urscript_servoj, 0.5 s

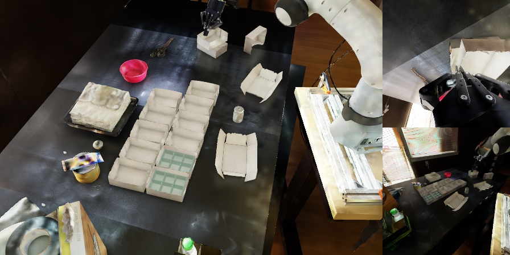R joints -46 69 -25 -49 50 105 -115, 494 -598 72, 32 28 -91, -65 76 0, 2. Camera 580 717 916, -1 -65 -76, -100 1 0
servoj([-0.8036, 1.2029, -0.4421, -0.8629, 0.8810, 1.8248, -2.0073])
rq_move(249)

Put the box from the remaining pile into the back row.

servoj([-0.6220, 0.9817, -0.4867, -1.2337, 0.9146, 1.9977, -1.9095])
rq_move(255)
